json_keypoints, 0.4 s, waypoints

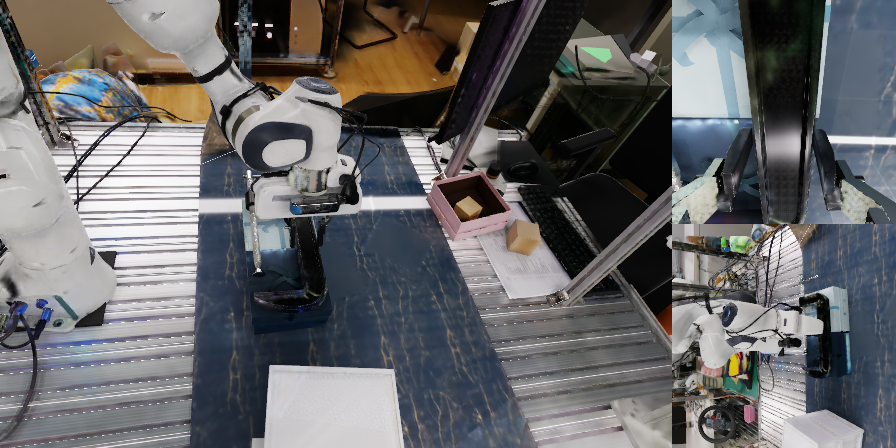R 449 16 107, 1 -16 -99, 100 3 0, 46. Camera 317 -508 773, 22 63 -74, 97 -17 15
{"arm": {"points": [447.9, 34.2, 225.7, 415.9, 14.5, 107.0, 482.1, 16.6, 107.3]}}

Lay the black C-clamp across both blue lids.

{"arm": {"points": [445.5, 33.3, 213.7, 432.6, 13.9, 95.2, 460.0, 14.9, 95.2]}}
